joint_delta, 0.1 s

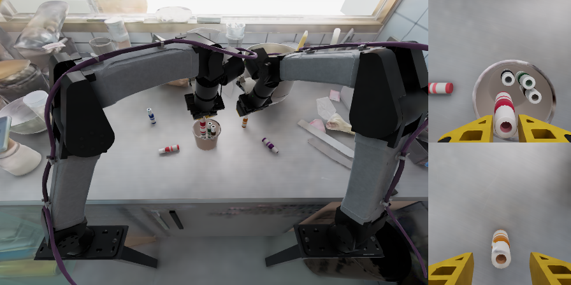R joints 25 117 91 -43 0 0, 428 -137 87, 34 16 -93, 43 -90 0, 40. L joints -49 126 121 -77 -19 -64, 340 29 146, 34 12 -93, 29 -96 -2, 15. Camera -87 -1 546, 62 -1 -79, -1 -100 1

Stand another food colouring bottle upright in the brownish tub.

R500501486517499498501 L501468484500499501485
